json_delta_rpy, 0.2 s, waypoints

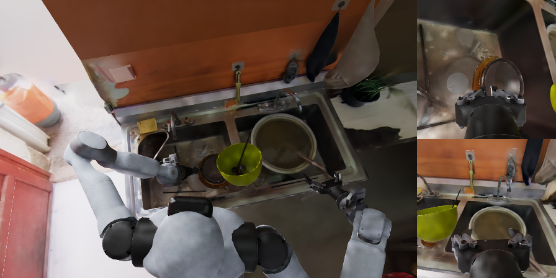R 297 -462 416, 77 28 -58, 35 -94 2, 90. L 380 18 116, 34 -48 -81, 3 -85 52, 12. Camera -19 -43 1409, 41 2 -91, 3 -100 -1

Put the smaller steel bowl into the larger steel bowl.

{"left": {"position": {"x": -0.7, "y": 0.1, "z": 5.6}, "rotation": {"roll": -0.1, "pitch": -0.1, "yaw": 0.0}, "grip": 0.58}}
